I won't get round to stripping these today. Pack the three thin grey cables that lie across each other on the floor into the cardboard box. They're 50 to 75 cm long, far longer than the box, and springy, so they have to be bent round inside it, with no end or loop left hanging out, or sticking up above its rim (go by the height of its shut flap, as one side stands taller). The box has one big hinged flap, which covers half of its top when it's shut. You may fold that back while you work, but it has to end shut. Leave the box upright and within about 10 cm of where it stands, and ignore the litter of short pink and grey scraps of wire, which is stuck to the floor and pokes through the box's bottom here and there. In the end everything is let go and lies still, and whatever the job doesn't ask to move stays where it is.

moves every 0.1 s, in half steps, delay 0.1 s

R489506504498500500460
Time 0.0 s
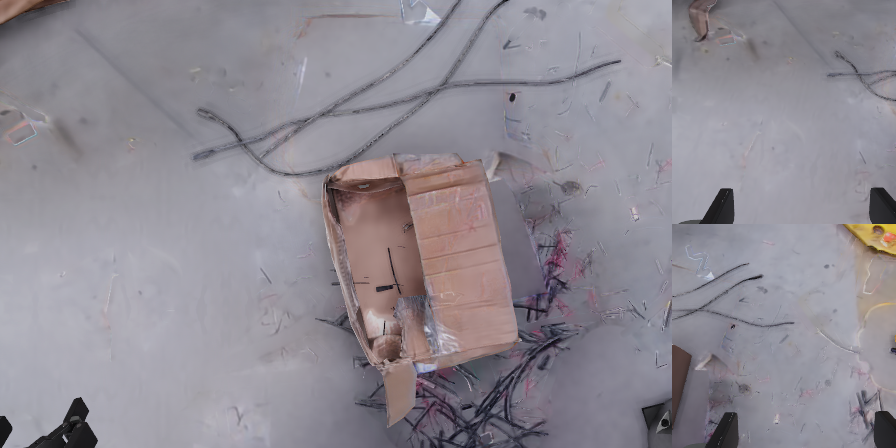C585 R614662261485587548596500529087 L406664204490588547597498523087

R478512510494502501460
R449528523486504499460
R427536531480506500460
R400550542474508499460
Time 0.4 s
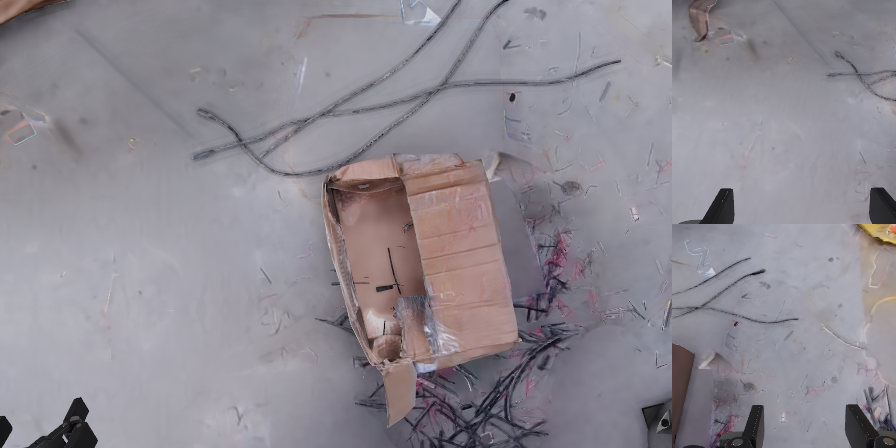C585 R607666265486590542596502527047 L406664204490588547597498523087

R389556548469510500460
R380562550467510500463
R380562550467510500478
R382560551470510498493
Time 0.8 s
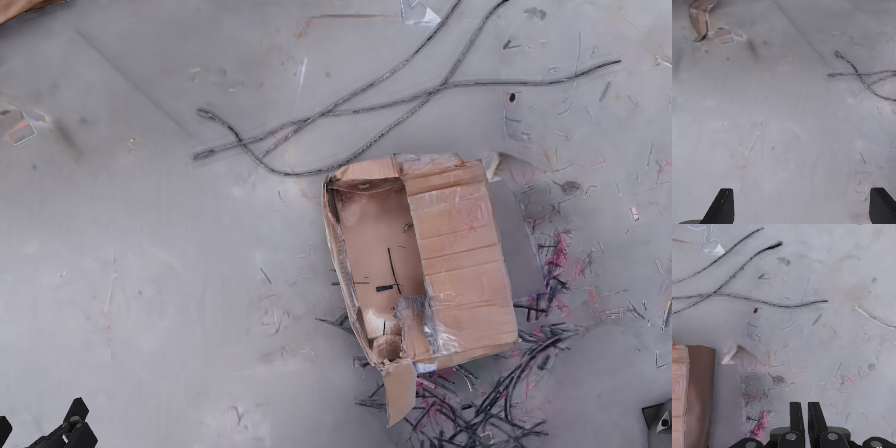C585 R587677273489596524598507520001 L406664204490588547597498523087

R382560551470510498500
R382560551468510496500
R380562550468510496500
R380560550468510496500
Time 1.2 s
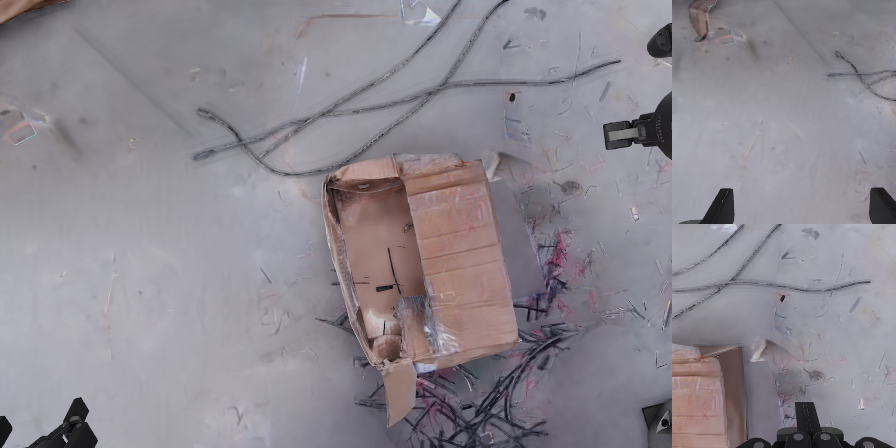C585 R566688283492600505599507512000 L406664204490588547597498523087

R381562548468510496500
R382560551469510494500
R380562550469510494500
R380560550471510494500
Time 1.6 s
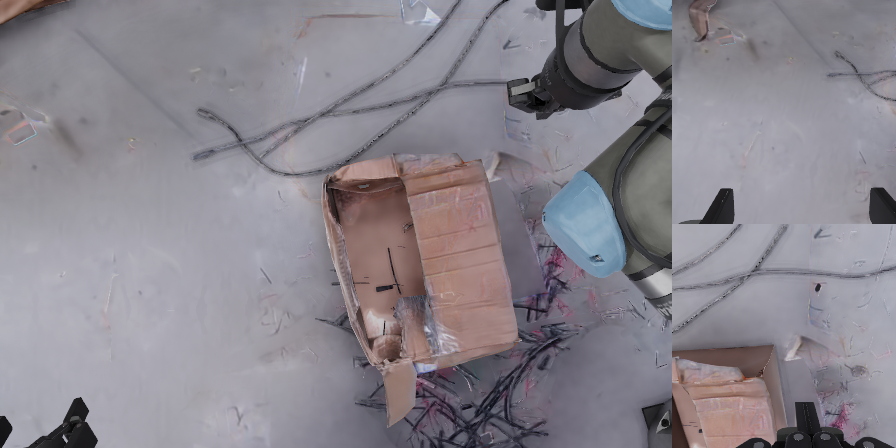C585 R544699292495599486600506505000 L406664204490588547597498523087

R381562548469512494500
R388564544469510492500
R395566537467508494500
R417574517466506496500
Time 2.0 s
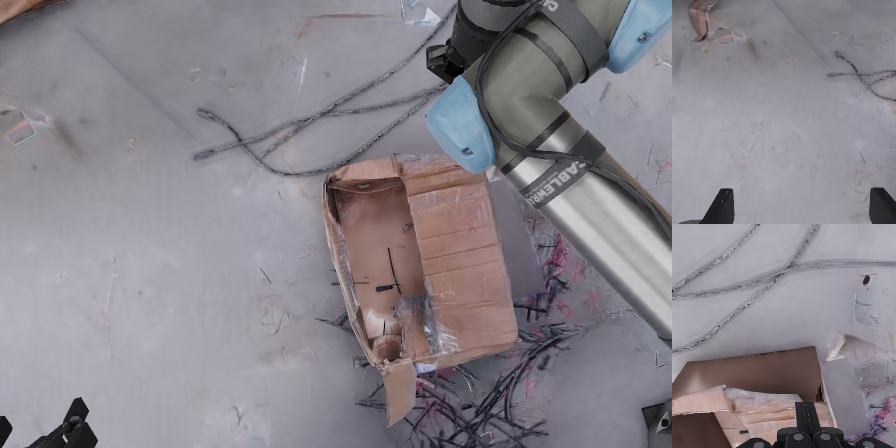C585 R524710300498594467600502497000 L406664204490588547597498523087

R435578502464504497500
R459586480462502499500
R469588472461500501500
R479592461461500503500
